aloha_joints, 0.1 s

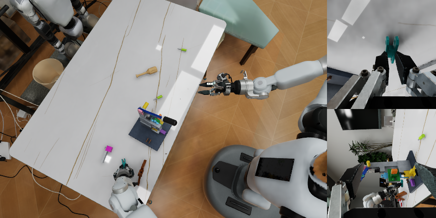R joints -150 13 81 129 159 8 -28, 460 -248 158, 90 43 -4, -5 0 -100, 84. L joints -42 -44 90 -73 107 -35 -33, 655 236 17, 34 -36 -87, 78 63 5, 17. Camera 450 205 1100, 13 -28 -95, -91 -41 0
[-0.726, -0.764, 1.571, -1.275, 1.871, -0.614, -0.585, 0.16, -2.622, 0.233, 1.413, 2.253, 2.783, 0.147, -0.486, 0.83]

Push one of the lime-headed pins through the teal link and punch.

[-0.757, -0.754, 1.566, -1.293, 1.870, -0.643, -0.597, 0.00, -2.623, 0.224, 1.415, 2.203, 2.762, 0.127, -0.484, 0.73]
